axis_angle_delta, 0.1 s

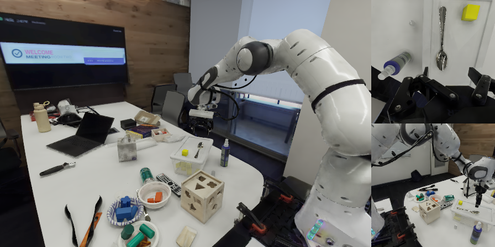R 698 -197 211, 1 1 -100, 84 54 2, 87. Camera -15 572 669, 70 -63 -35, -66 -75 3

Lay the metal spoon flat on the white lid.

position: -0.8 -0.1 0.4; rotation: -0.65 0.75 0.13 1.2; gripper: 8.8
